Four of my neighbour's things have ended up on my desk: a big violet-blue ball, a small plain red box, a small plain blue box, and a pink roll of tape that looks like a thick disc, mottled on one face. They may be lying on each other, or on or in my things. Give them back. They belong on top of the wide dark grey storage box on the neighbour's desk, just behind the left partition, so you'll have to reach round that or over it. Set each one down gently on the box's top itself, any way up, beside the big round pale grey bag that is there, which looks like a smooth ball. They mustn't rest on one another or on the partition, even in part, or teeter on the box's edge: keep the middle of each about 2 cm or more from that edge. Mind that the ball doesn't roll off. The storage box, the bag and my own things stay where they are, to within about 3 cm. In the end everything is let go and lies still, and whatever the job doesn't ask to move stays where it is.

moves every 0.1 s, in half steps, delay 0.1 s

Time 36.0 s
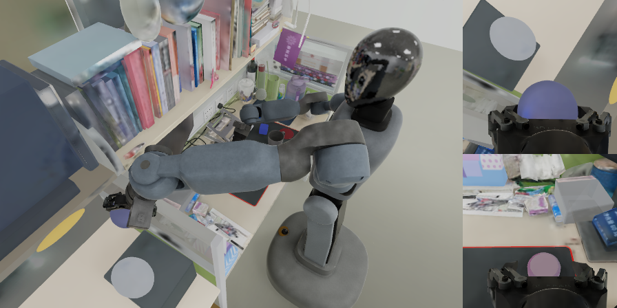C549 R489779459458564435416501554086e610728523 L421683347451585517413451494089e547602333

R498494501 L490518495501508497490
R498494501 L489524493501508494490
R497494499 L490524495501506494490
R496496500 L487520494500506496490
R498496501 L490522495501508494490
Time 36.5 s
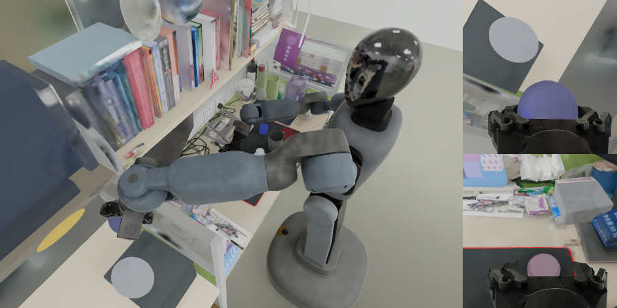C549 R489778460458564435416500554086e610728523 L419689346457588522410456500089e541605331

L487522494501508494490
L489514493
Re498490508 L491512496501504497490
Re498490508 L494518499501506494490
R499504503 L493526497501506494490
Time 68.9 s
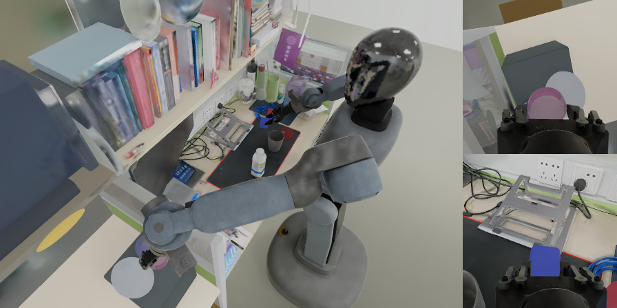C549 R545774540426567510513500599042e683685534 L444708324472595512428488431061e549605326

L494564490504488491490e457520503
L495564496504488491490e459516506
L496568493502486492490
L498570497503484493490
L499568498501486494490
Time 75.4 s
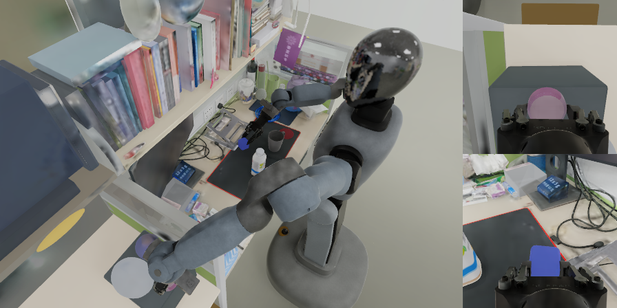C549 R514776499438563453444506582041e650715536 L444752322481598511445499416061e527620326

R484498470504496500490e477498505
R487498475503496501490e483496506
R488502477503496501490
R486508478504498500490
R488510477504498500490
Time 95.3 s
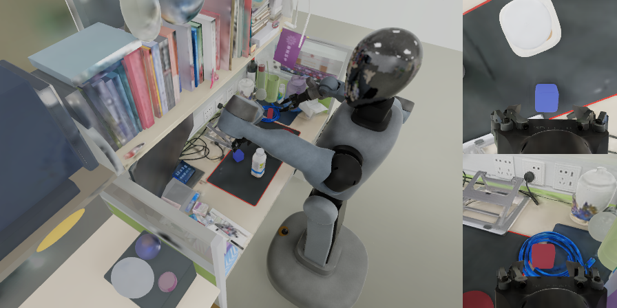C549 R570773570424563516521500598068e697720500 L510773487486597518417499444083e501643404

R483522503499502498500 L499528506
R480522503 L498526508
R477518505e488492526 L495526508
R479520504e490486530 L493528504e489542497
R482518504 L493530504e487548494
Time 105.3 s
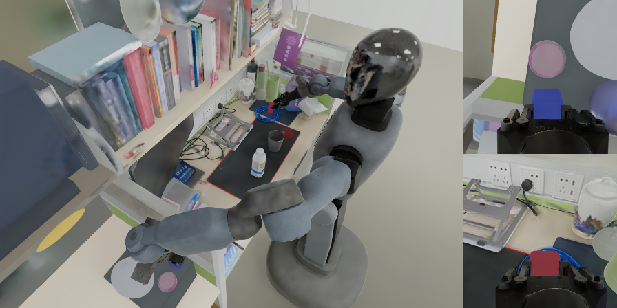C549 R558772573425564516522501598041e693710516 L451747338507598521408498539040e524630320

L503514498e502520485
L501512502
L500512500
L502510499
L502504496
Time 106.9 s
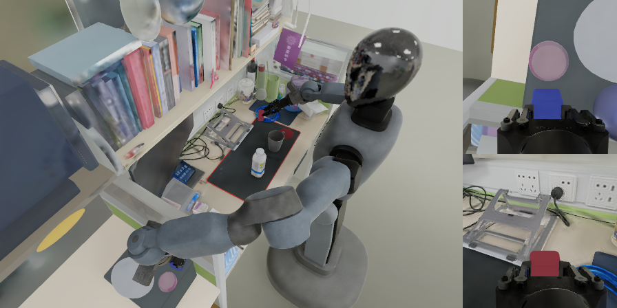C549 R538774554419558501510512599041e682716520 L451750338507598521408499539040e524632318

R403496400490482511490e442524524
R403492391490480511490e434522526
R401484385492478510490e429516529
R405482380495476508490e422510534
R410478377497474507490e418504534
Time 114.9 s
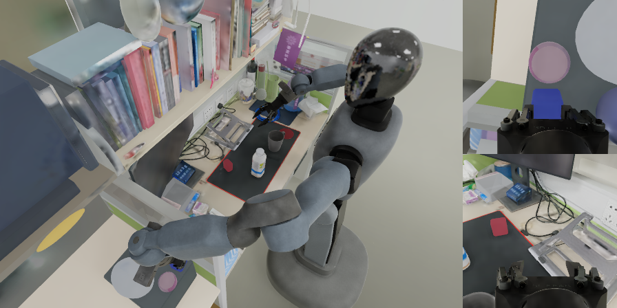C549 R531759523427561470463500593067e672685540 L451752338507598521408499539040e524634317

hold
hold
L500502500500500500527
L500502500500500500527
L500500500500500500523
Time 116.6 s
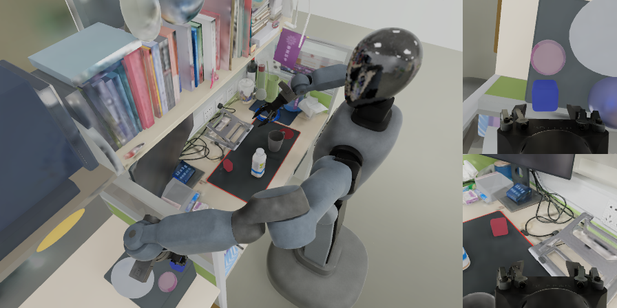C549 R531759523427561470463500593067e672685540 L451737337508598520408499539066e528628318

L455394488503492517500
L455388488503492517500e525456518
L453390489502490518500e521454522
L460388492500488519500
L466390498502488518500
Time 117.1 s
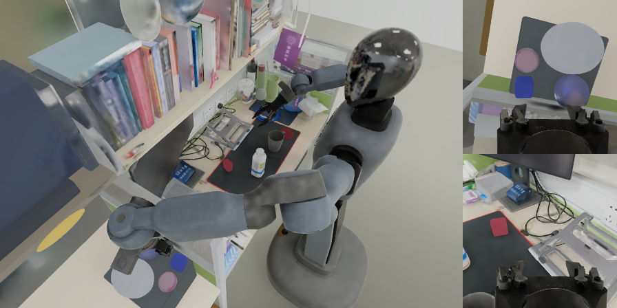C549 R531759523427561470463500593067e672685540 L440710336491597522406484531066e534618321

L472388512502488518500
L476386522502488518500e533448531
L488390542503486517500e541440540
L500400549501482513500
L512432558504484510500
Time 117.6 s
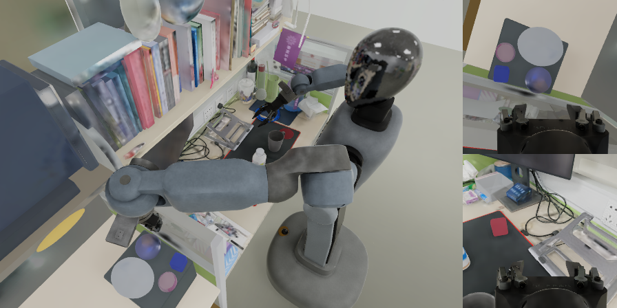C549 R531759523427561470463500593067e672685540 L435681343474594522406470517066e544607327

L515458563506484506500
L519474561505486504500
L521488565507486503500e532468530
L526504569507486500500e529472529
L529516562506486499500
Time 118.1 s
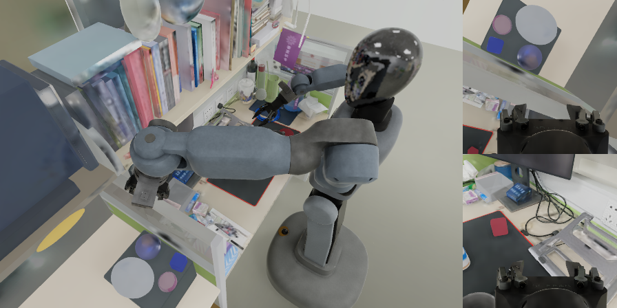C549 R531759523427561470463500593067e672685540 L438674360466591522406465501066e553599333

L528524565508486498500
L529532562510486496500
L529538559509488495500
L530540557507490496500
L529540555507490496500
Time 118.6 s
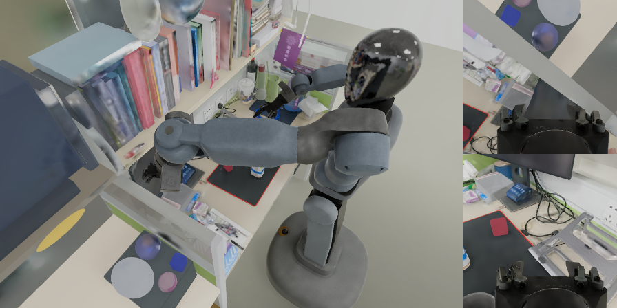C549 R531759523427561470463500593067e672685540 L444682375465590525407467486066e557596336

L531544554506490494500
L530544552506490494500
L530546552506490494500
L529548551504490495500
L529548551504490495500
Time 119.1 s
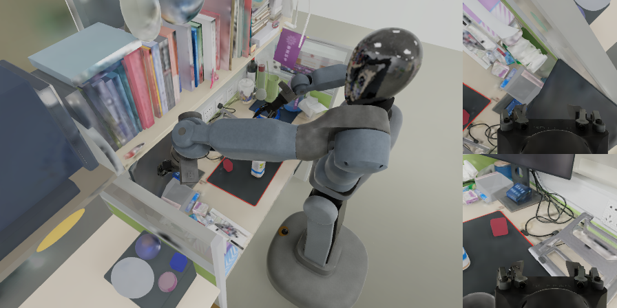C549 R531759523427561470463500593067e672685540 L450693389465590527408472474066e556596337

L530548552504490495500
L529548551504492495500
L529550551503492493500
L529550551503490493500
L530548549503492493500
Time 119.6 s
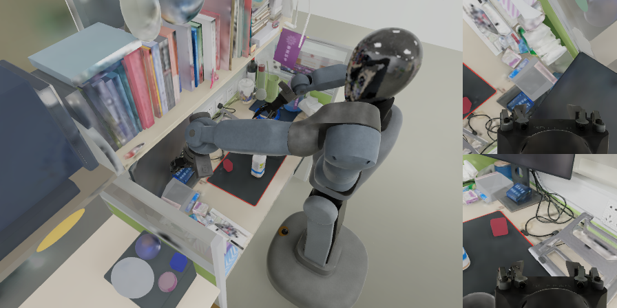C549 R531759523427561470463500593067e672685540 L456704402466590527410477464066e552596341

L532548548503492493500
L529550548503492493500e477492542
L530550545500494493500e477490547
L529548543499494494500
L531548547500494493500
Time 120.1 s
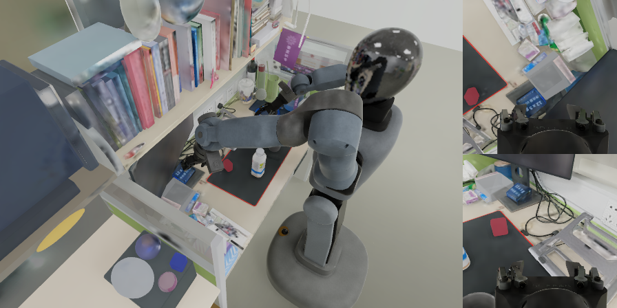C549 R531759523427561470463500593067e672685540 L463716415469591528412483456066e545595348

L531548547500494493500
L530548545500496493500
L533548546499496494500
L530546545499496494500
L533546546500496493500
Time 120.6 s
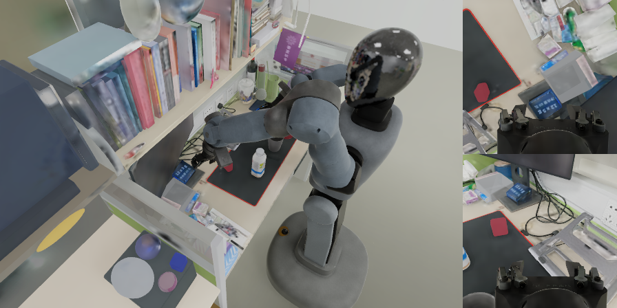C549 R531759523427561470463500593067e672685540 L470728428473593526413488452066e537596358

L530546545500496493500
L533546546499496494500
L531546547499496494500
L534546547498498492500
L529544543499496494500
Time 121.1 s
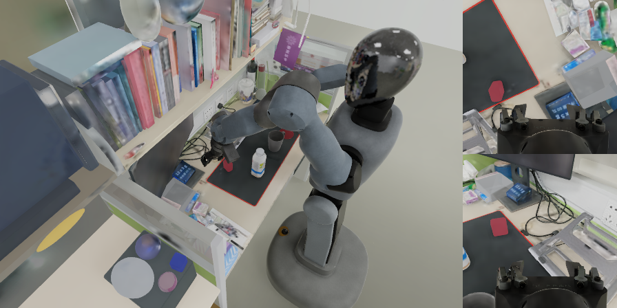C549 R531759523427561470463500593067e672685540 L478740440478594525415494448066e529600370

L527542544499496494500e462526533
L532544544497496495500e458532531
L532544548499496494500
L532544548498498492500
L528544546497496495500
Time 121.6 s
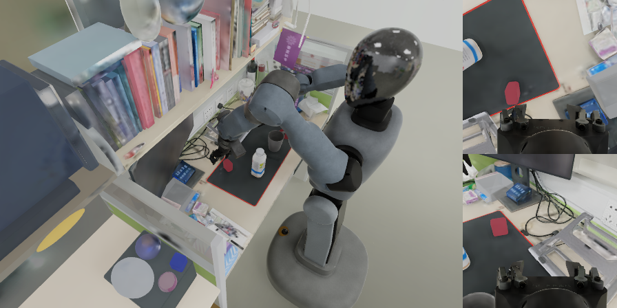C549 R531759523427561470463500593067e672685540 L486751451482596523417498444066e520606381

L528542546496496498500e460542531
L532542544495498496500e457548522
L531536542498498492500
L522530536498498497500
L515524528497498499500e474534516
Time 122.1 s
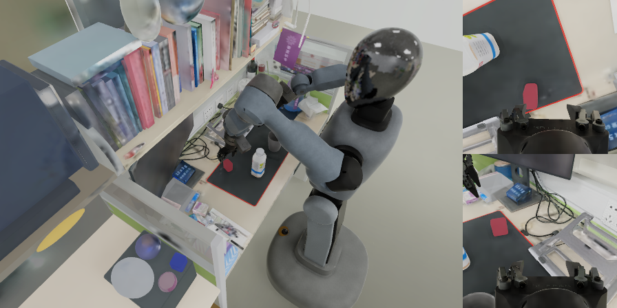C549 R531759523427561470463500593067e672685540 L493761462485597519419499442066e513615390

L513516518e472534496
L511514514501498497500
L509514515
L508512514499498498500
L507508512e481526495
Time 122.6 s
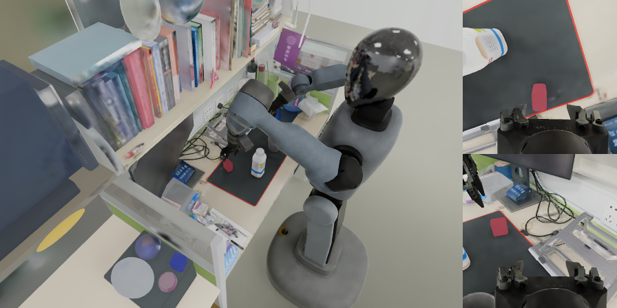C549 R531759523427561470463500593067e672685540 L496764466486597518419500441066e509621392

L505508509e477530489
L507510507499500498500
L506508510
L504506510497498499500
L503504505e486522492
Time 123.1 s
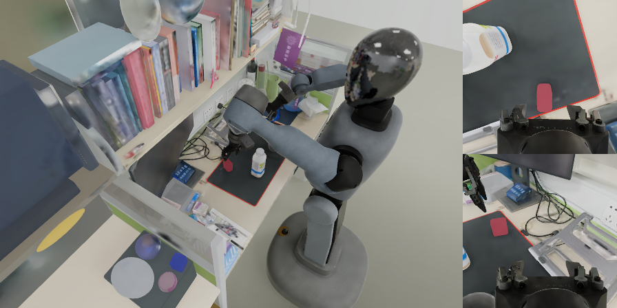C549 R531759523427561470463500593067e672685540 L498766468487598517420500440066e506625392

Le484520486
hold
hold
hold
hold
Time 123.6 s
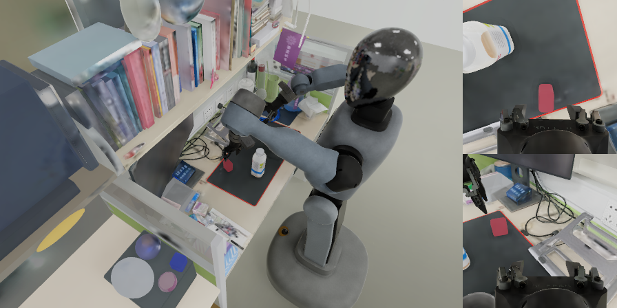C549 R531759523427561470463500593067e672685540 L498767469487598516420499440066e504629393

hold
L496520505
L493542511
L492560514500502500500
L488566515e471566513
L488570512e470574509
L492570514
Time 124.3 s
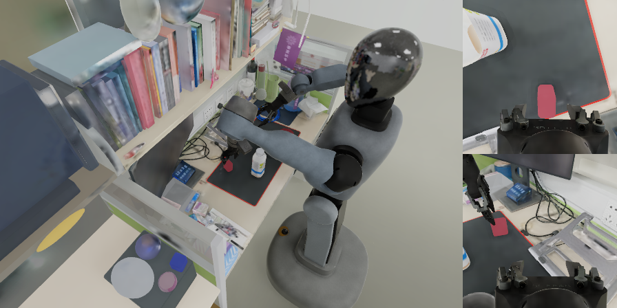C549 R531759523427561470463500593067e672685540 L495781472487598516419499441066e500638397

L493548511
L495528508
L495512503501500502460e490524492
L500506500500500500460e491518489
L504502500501500497460
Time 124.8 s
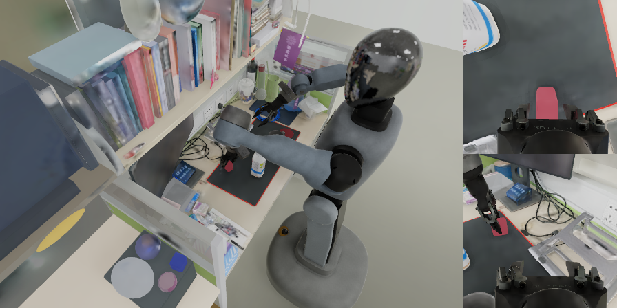C549 R531759523427561470463500593067e672685540 L494788473486598517419499441036e498647399

L504500502500500500464
L501500502500500500474
L502500503502500499475
L501500502500500500475
L500500500500500500475
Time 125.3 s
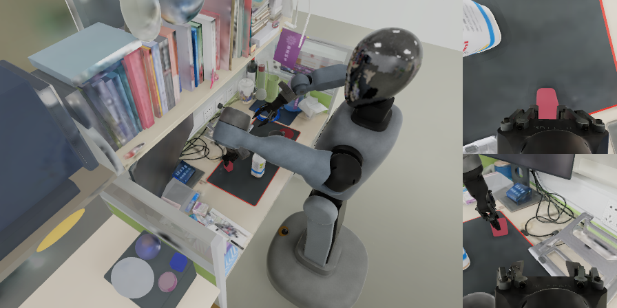C549 R531759523427561470463500593067e672685540 L494788473487598517419499441026e498647398

L500482500
L500466500
L499440503
L501426502
L499450503e499482472
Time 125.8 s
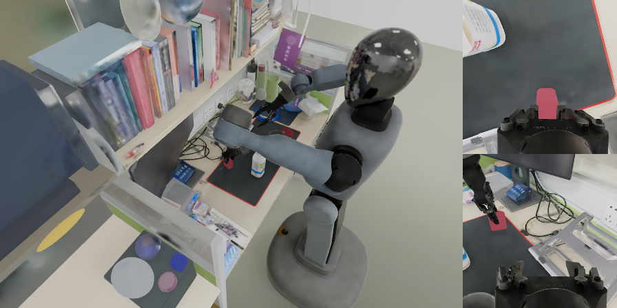C549 R531759523427561470463500593067e672685540 L495778474487598517419499441026e498643395

L498484501e495502484
L502504496
hold
hold
L492478484499500503490
L484456470
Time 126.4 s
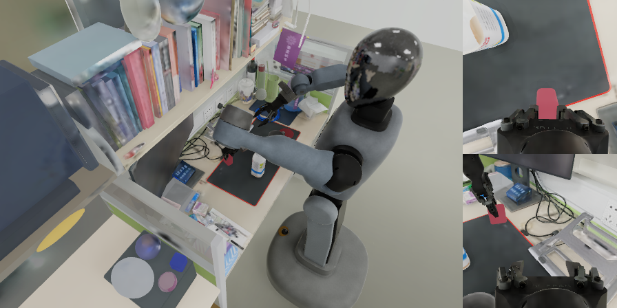C549 R531759523427561470463500593067e672685540 L494774473486598517419499441026e499638389

L471436449497500507490
L464428433495500510490
L466424425494500513490
L468426421494500513490
L473426418494502513490
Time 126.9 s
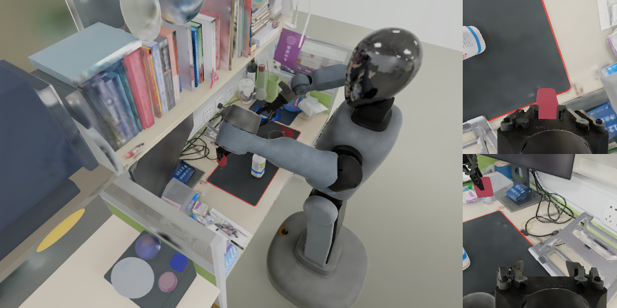C549 R531759523427561470463500593067e672685540 L485756456478597513420489441026e504627373

L474426415495502515490
L474426415493502516490
L474426415492504514490
L470422420493504516490e559454428
L465422420492502517490e566452436
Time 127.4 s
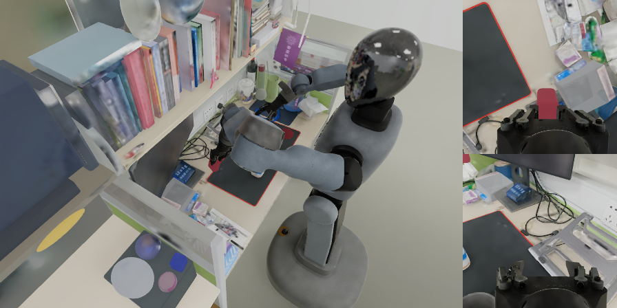C549 R531759523427561470463500593067e672685540 L477737434465593507421475444026e514617352

L463422420492500517490
L460422424493500516490
L460422424493500516490e569470444
L460422424493498516490e596438476
L463418420492498517490
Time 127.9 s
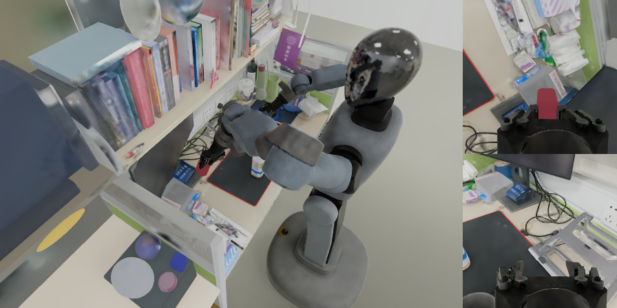C549 R531759523427561470463500593067e672685540 L467717414452588501425460448026e533607339

L463416420492498517490
L467418419491498515490e614444510
L468418417491498515490e611454512
L468418414492498514490
L471418415493498511490
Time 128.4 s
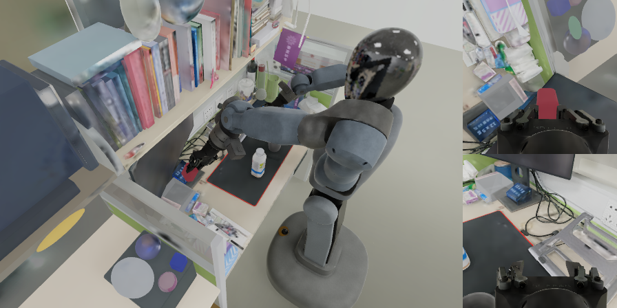C549 R531759523427561470463500593067e672685540 L459696393441580494431446452026e559595338

L475420412493498511490e587488496
L475420410493498511490e580494493
L478428406494500509490
L476430404496500509490
L479450416e552496508
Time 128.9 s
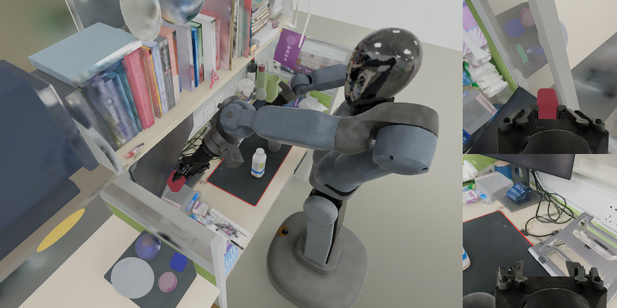C549 R531759523427561470463500593067e672685540 L453677369434575488435437457026e576594335

L482466429501500502490e541484533
L482472429497500499490
L481486430501502497490
L479496431501504494490e497494511
L478504429501502494490e491492515
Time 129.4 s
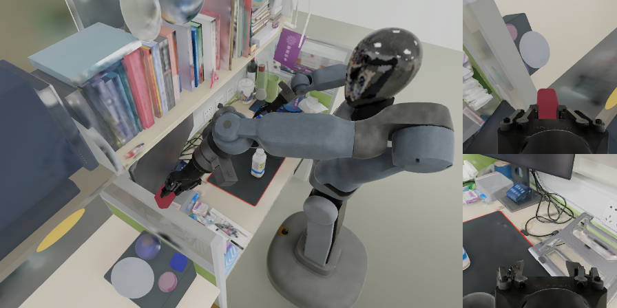C549 R531759523427561470463500593067e672685540 L449674352436577492432439459026e581594335

L478514429500502493490
L482530436502504487490
L483534438502504487490
L483536442502504487490
L487544445502504485490
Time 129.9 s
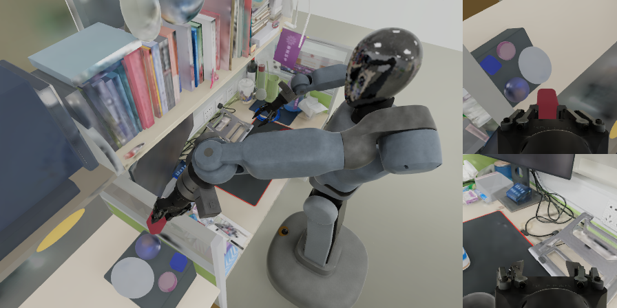C549 R531759523427561470463500593067e672685540 L445681336444583495424447462026e574595333

L488546446502504485490
L489548448504502483490
L489552451504502483490
L490550452502502485490
L489552455504500483490
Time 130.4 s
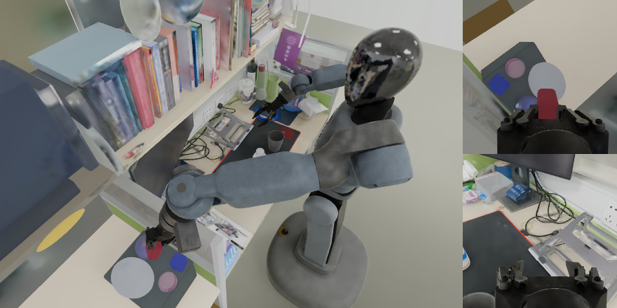C549 R531759523427561470463500593067e672685540 L443695325458591499415461464026e560599329

L487556456505498485490
L487556456505498485490
L486556462507496484490e436528495
L483558464507492484490e432534497
L483560464507492484490
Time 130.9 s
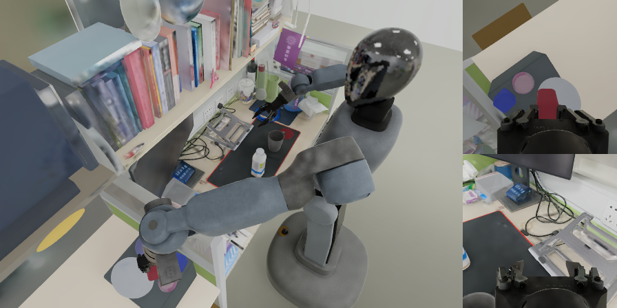C549 R531759523427561470463500593067e672685540 L441711315473596504411477460026e545608326

L479558470509490488490
L476558472510488489490
L477558474512488488490
L480560475511486491490
L482560474510484494490
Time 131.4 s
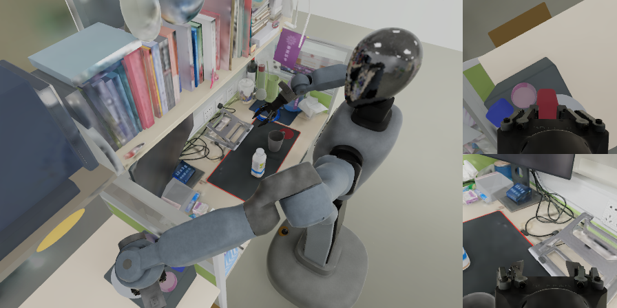C549 R531759523427561470463500593067e672685540 L437728310484598512414492450026e531621322

L484560477512484493490
L488534484507490496490
L491526489
L493530497501498502490
L501542497
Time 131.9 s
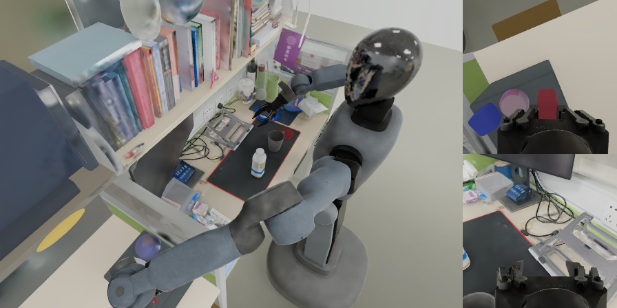C549 R531759523427561470463500593067e672685540 L435739306486598516418498443026e525630319

L500534500502498499490e488514503
L497524499e489510505
L497518495
L496514498500498500490
L499510498
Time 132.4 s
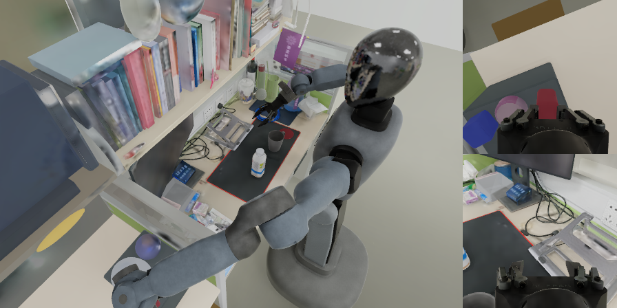C549 R531759523427561470463500593067e672685540 L435746306487598516419499442026e523634318

L499510498
L498512501
L498514501
L498512501
L499506498
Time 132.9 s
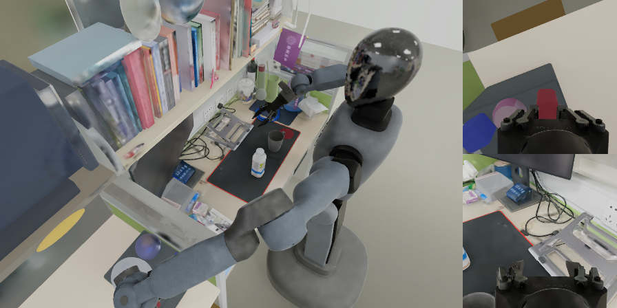C549 R531759523427561470463500593067e672685540 L435749306487598516419499441026e522635318

hold
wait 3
L500506500
L500510500
L500512500
L500508500
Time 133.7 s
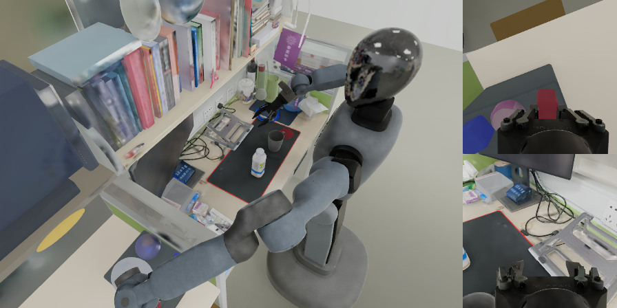C549 R531759523427561470463500593067e672685540 L435750306487598516419499441026e522636318

L500508500
L500510500
L500514500
L500510500
L500500500
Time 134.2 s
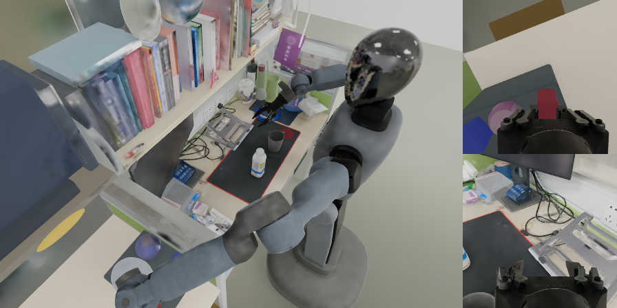C549 R531759523427561470463500593067e672685540 L434751306486598516419498442025e521637318

L500500500
hold
hold
L500502500500500500525
L500502500500500500525
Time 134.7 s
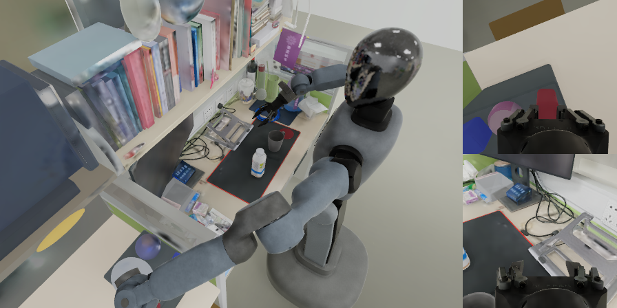C549 R531759523427561470463500593067e672685540 L434751306487598516419498442028e521638318

L500502500500500500521
L500500500500500500507
hold
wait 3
L500488500
L500478500
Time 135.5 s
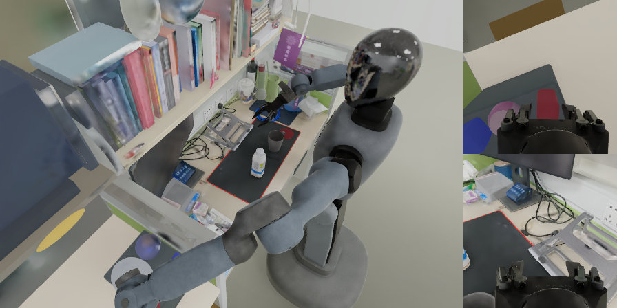C549 R531759523427561470463500593067e672685540 L434751306487598516419499442050e522636318

L500460500
L503448501
L498428504498498504500
L496416505498498508500
L498398501499496510500
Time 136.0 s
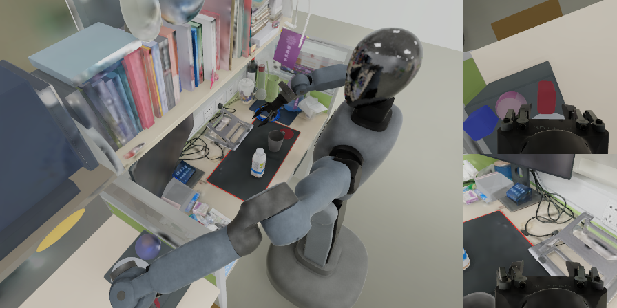C549 R531759523427561470463500593067e672685540 L433736307483597515419495441050e525629320

L501390494498494508500
L509408495501500497500e508466525
L516430495506506487500
L509466488501504490500
L494486490
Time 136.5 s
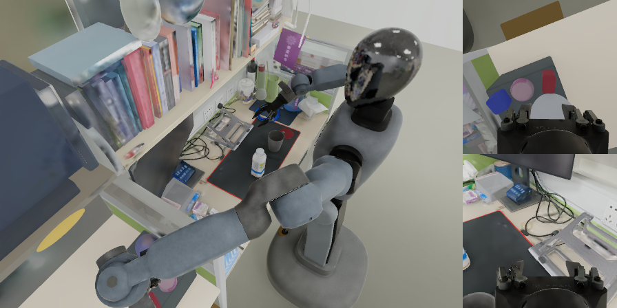C549 R531759523427561470463500593067e672685540 L435715305486598517419499441050e528621324

hold
hold
hold
hold
hold
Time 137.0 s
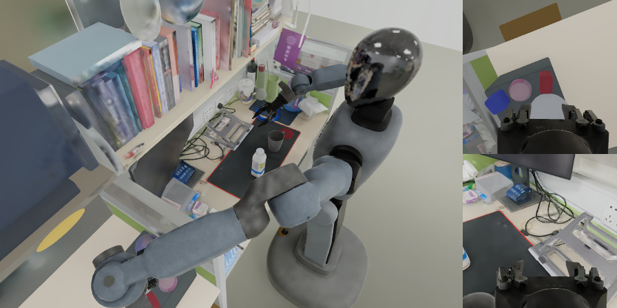C549 R531759523427561470463500593067e672685540 L435715305487598517419499442050e527622324

hold
hold
hold
hold
hold
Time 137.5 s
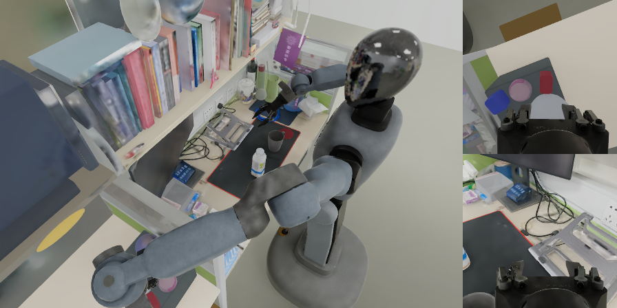C549 R531759523427561470463500593067e672685540 L436715305487598517419499442050e527622324

hold
hold
hold
